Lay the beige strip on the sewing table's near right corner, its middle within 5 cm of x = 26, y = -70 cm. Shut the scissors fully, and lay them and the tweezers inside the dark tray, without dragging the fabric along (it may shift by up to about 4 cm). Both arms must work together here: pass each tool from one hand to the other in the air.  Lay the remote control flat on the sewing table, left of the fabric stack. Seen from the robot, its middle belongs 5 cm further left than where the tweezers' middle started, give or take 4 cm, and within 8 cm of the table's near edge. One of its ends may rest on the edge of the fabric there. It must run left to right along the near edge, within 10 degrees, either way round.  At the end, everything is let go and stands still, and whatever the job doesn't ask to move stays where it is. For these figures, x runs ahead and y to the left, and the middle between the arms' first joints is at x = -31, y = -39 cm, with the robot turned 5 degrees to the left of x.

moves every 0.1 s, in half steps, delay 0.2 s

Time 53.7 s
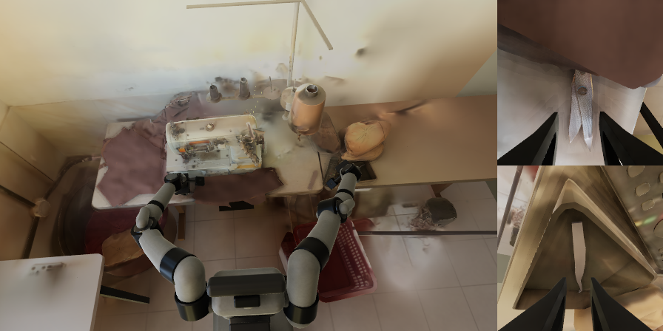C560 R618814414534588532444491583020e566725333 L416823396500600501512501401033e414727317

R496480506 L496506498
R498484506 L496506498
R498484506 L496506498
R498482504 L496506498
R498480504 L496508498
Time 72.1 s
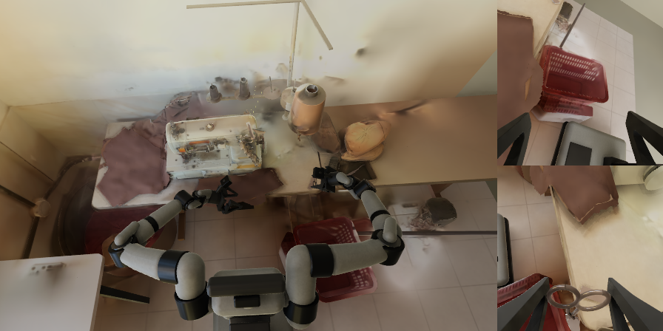C560 R568787392436573525515480597049e597710301 L485791371586551506530460413077e401723302

R541502522503502484490 L496496500490492507500
R555508525503502478490 L494496502485490509500
R568506532503504476490 L496490504485490509500
R570502534503506476490 L498490506485488509500
R564506532503504474490 L496490506485488511500
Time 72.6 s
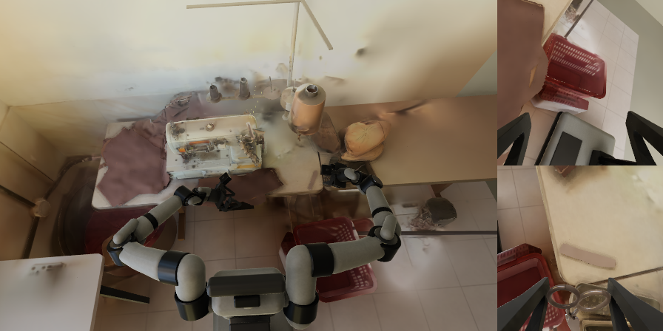C560 R583790398450582529514475596049e595712304 L484790371582557507539453421077e401720303

R552504529503504476490 L496490506487490509500
R552506531505504476490 L493490510487488509500
R558508537506506472490 L489494509483484511500
R544506531505506478490 L492494508487488509500
R530516534505504476490 L494492508487488511500
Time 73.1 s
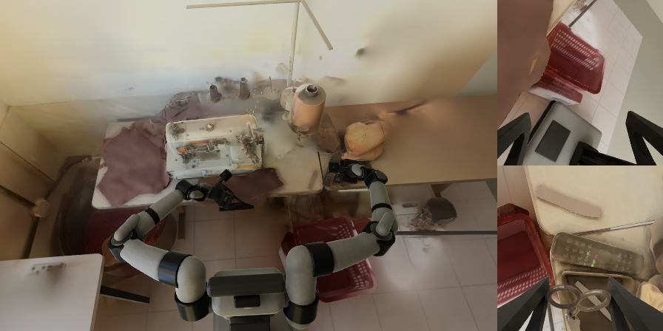C560 R599793404471590532511470595049e593715308 L483787372576564506550447432077e403718305

R534528544508504470490 L492494506481486513500
R529536548508506466490 L494490508479484513500
R519540545508506466490 L493490510481484513500
R506524528505504480490 L496494506489490509500
R505520524503504482490 L496496504489492509500
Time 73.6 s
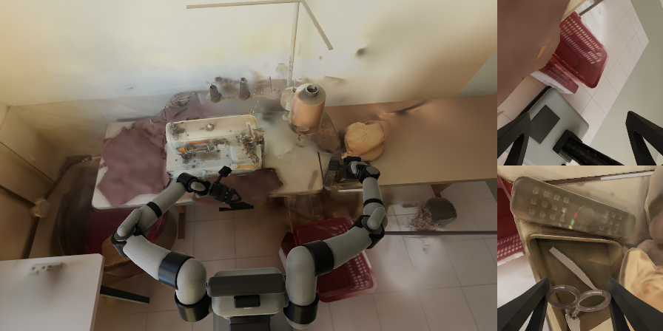C560 R610800413496593537508464593049e588719315 L481785373569572505563443448077e406716308

R515520525505506476490 L492498502483488511500
R519518521505504476490 L494498504485490509500
R503516520503502480490 L498498502487492509500
R505516516503504480490 L496502498487492509500
R507514512503504480490 L496500498487492509500
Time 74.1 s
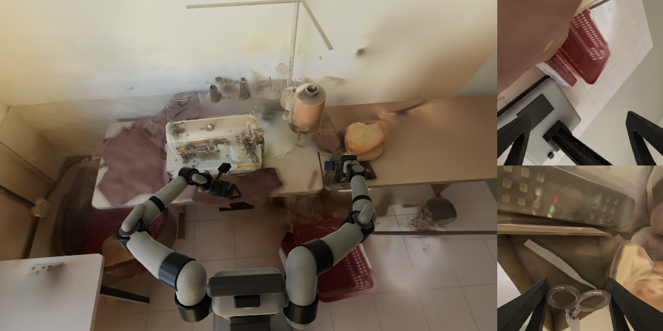C560 R613806418515591539504460591049e584724320 L481784375564577502571442460077e409714312

R503510510503502484490 L494500500490494507500
R504508508503502486490 L494502500492494508500
R506506508503502486490 L496502498492494508500
R506508508503502486490 L496502498492494508500e520470509
R504508508503502486490 L496500500492494508500e524464509
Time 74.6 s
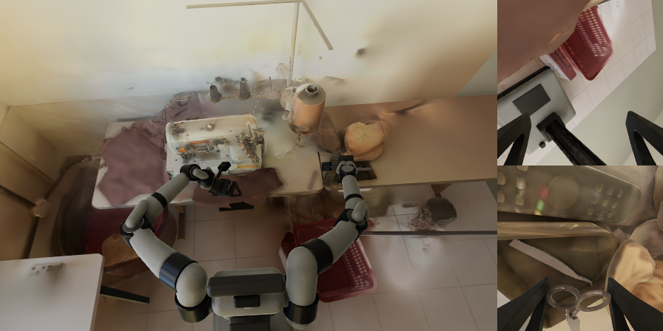C560 R615809421529587540501458591049e580726323 L480783375560580500576443470077e412712314

R504508508503502486490 L498494506494494506500
R502504506503500490490 L502490508498496502500
R500502504
R502498504 L496506500e508488500
R502496504 L496506500e508488500
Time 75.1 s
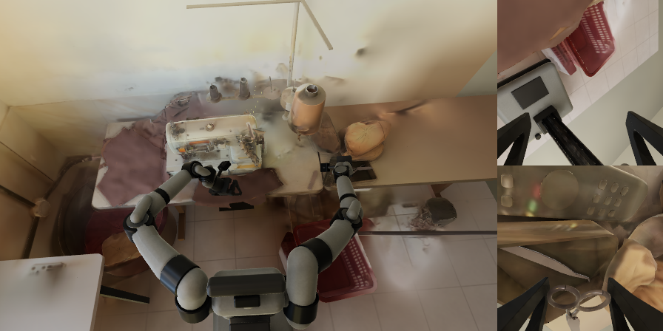C560 R615811422537584541498457590049e577728324 L480782375557582497579444475077e415708316

hold
L502496504
R502496502
hold
hold
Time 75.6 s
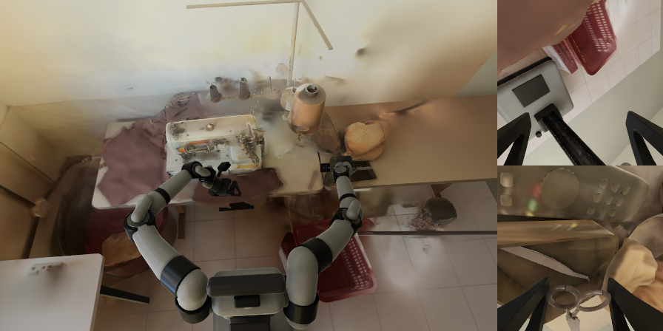C560 R616811422538583541498457590049e577729324 L479783374556583496580445476077e416707316

hold
hold
hold
hold
R500502500502504504490
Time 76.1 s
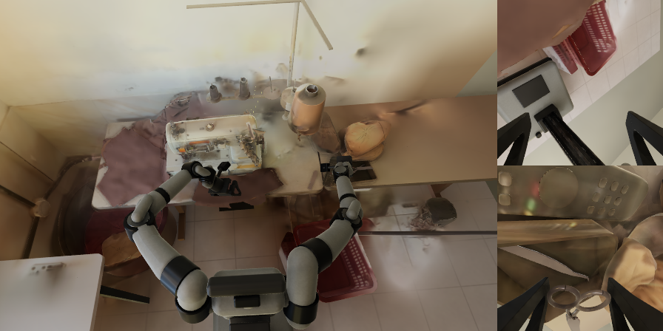C560 R616810422538583541498457590049e577729324 L479783375556583497580445476077e416706316

R500506500502506508490
R500510500505510516490
R500520496505514522490
R496528496505512520490
R494532496503510516490
R490524497501504512490
R490520499500500506490
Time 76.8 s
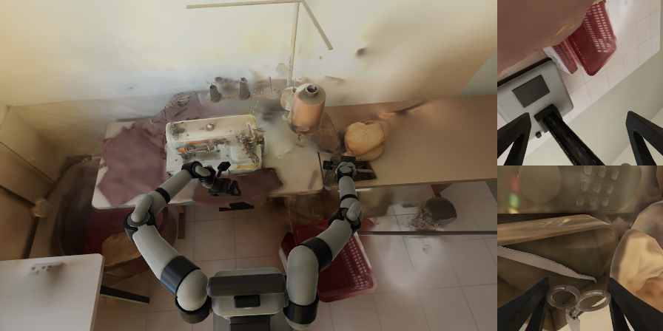C560 R618812422533585542512452587049e577731325 L479783375556583496580445476077e416706316

R494516500
R494518500
R492518498
R492518498
R494516500
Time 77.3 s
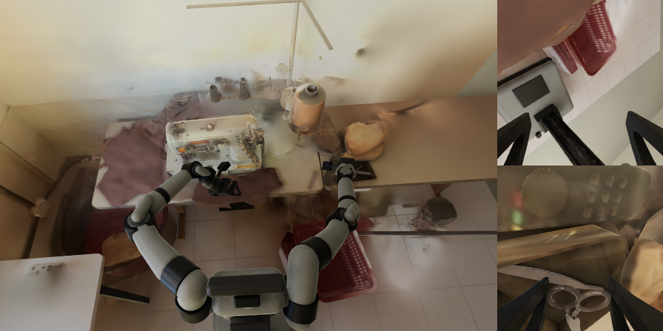C560 R617816422530586542515452587049e575733326 L479783375556583496580445476077e416706316

R494518500
R494514498
R494512496
R494506496
R494506498
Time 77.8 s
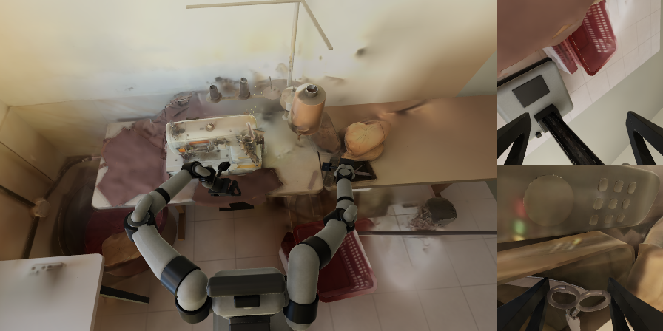C560 R617818422530585542515452586049e574735327 L479783375556583496580445476077e416706316

R496504500
hold
R496502498
R496502498
hold
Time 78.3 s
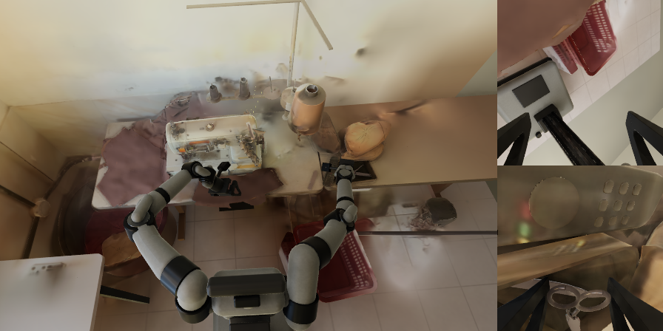C560 R617819422530586542515453587049e574736327 L479783375556583496580445476077e416706316

hold
R500498502500500502514
R500500502500500502511
R502502498500500500510
R498504498
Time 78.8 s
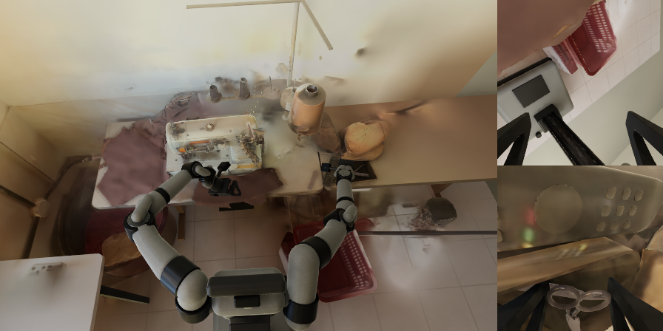C560 R616818422529586542515452587053e574736327 L479783375556583496580445476077e416706316

hold
hold
hold
hold
hold
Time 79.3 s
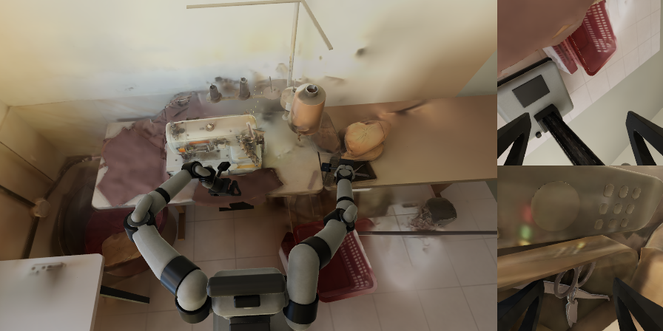C560 R616819422529586542515452587058e574735327 L479783375556583496580445476077e416706316

R500490498
R500480498
R498462496498498500500
R502444494498496496500
R496438498498486492500
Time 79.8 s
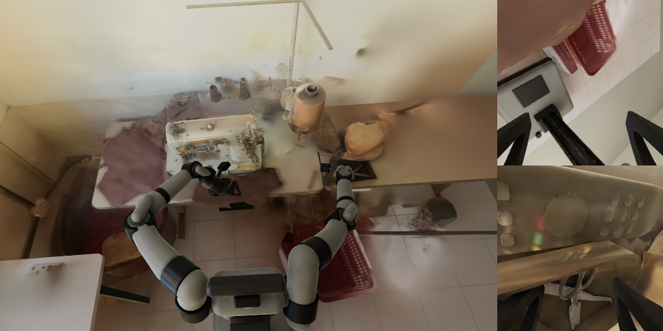C560 R615818421528587541514454588058e575733326 L479783375556583496580445476077e416706316

R490450495495478490500
R483472487491472489500
R473482484486466491500
R473486486487464489500
R477482489489464487500
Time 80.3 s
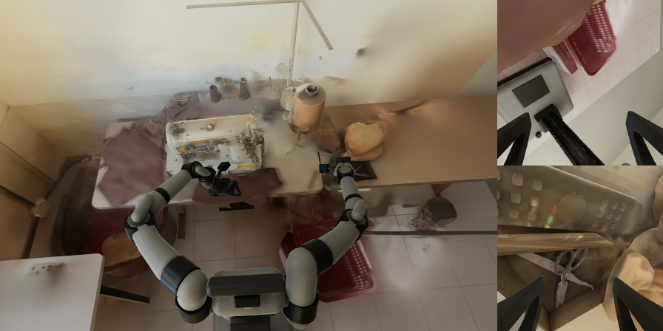C560 R610809419526587541495459591058e581724322 L479783375556583496580445476077e416706316

R477492489487464487500
R479500489487466487500
R481506489487466487500
R481512487487464487500
R483510489487464487500
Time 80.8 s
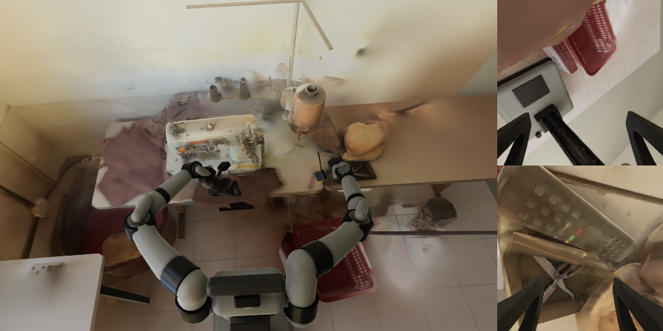C560 R603808416522590539463471588058e582720320 L479783375556583497580445476077e416706316

R480512493487464487500
R478508497489464489500
R478508497491464489500
R488500501496478494500
R490500503494478496500
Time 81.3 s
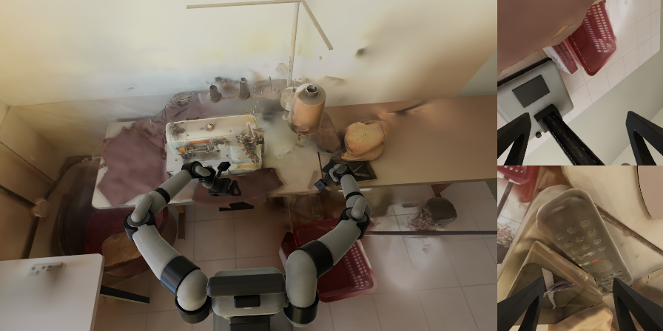C560 R599812412521592533434488574058e580720322 L479783375556583497580445476077e416706316

R490502499492474494500
R488502501494478494500
R484502501492478494500
R488502499490472491500
R490498503494478494500
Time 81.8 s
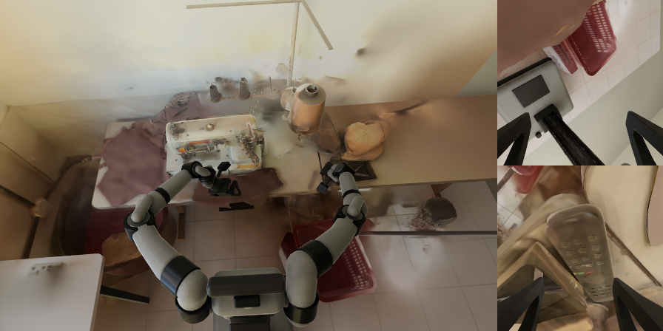C560 R597813411520593531420497560058e577721324 L479783375556583497580445476077e416706316

R488500503492474494500
R488502499490468491500
R488502501494480496500
R490504501498492500500
hold
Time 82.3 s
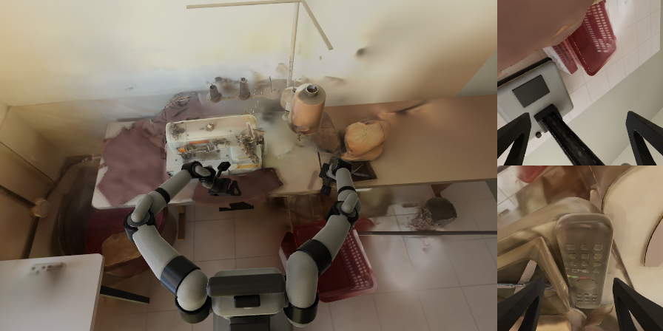C560 R596814411520594528409507541058e573722328 L479783375556583497580445476077e416706316

hold
hold
hold
R498504500504498500500
R498508500510498499500
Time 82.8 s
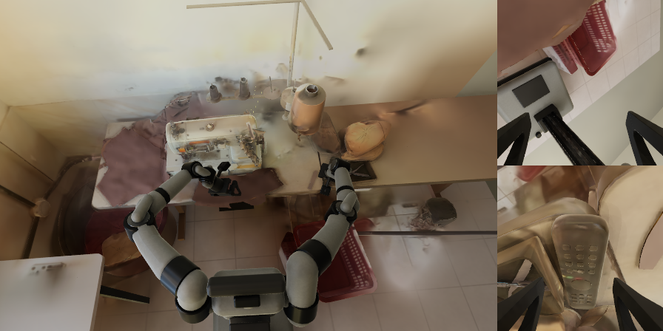C560 R595814412519594529408507539058e572722328 L479783375556583497580445476077e416706316

R498506500510500499500
R508504498506502498500
R510506499506502498500
R504512498506500498500
R502518494506500498500
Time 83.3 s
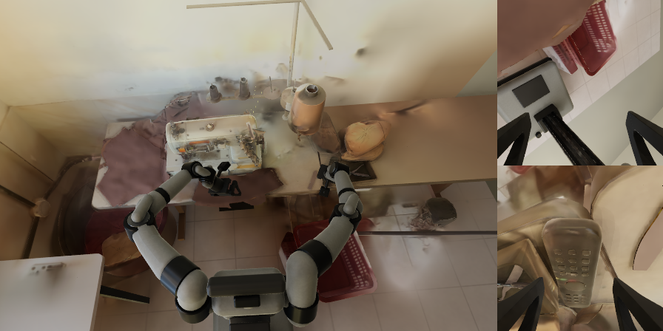C560 R594815412519592534407505537058e575722326 L479783375556583497580445476077e416706316

R504518494506500498500
R502516494506500498500
R504514496
R502514496
R502514498
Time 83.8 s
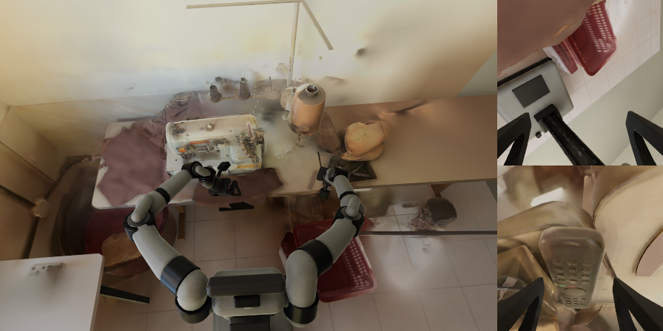C560 R594818412520590539407505537058e577723324 L479783375556583497580445476077e416706316

R502514498
R500514500
R498516502504500500500
R498514502
R500516498
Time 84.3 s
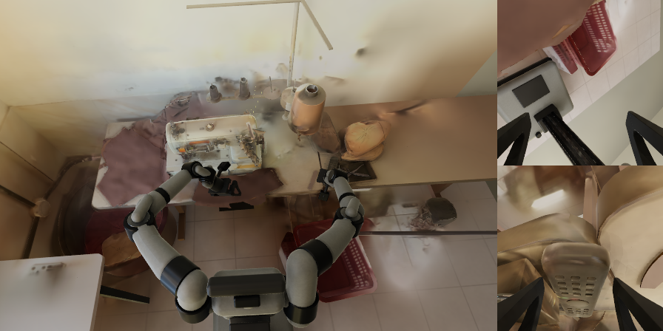C560 R595820411520590539407505537058e577725324 L479783375556583497580445476077e416706316

R500514498
R498514502
R500510502
R500506500
R500504500
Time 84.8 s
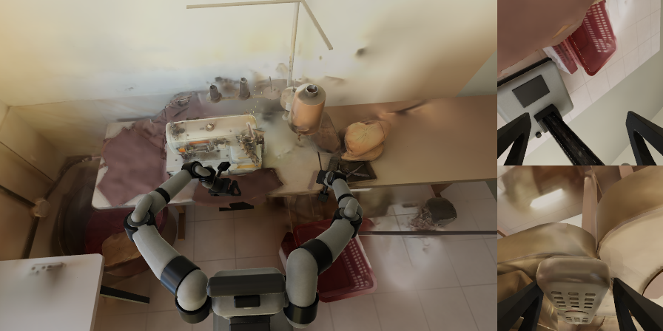C560 R595823411520589540407505537058e577726324 L479783375556583497580445476077e416706316

R500500500
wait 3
R502500500500500500460
R502500500500500500460
R498500500500500500460
R500500500500500500460
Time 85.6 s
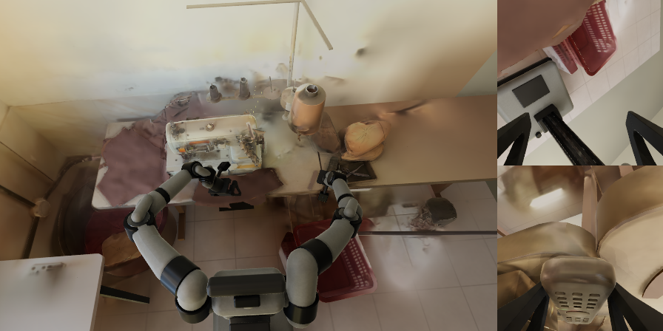C560 R595823411520589540407505537047e577726324 L479783375556583497580445476077e416706316

R502500500500500500460
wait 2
R498498500
R498494500
R494478496
R488464491 Le510484501
R479448487500502494490 Le512480501
R471438484503502490490 L502496504
